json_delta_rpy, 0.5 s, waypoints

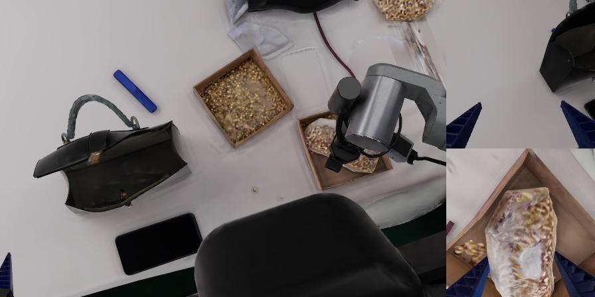R 243 -268 20, -7 -7 -100, -71 71 0, 81. L 240 408 198, 74 -33 -59, -40 -92 2, 103. Camera 140 18 1096, 15 -5 -99, -32 -95 0

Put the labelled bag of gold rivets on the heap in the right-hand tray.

{"right": {"position": {"x": 0.7, "y": 0.0, "z": -1.0}, "grip": 0.90}}
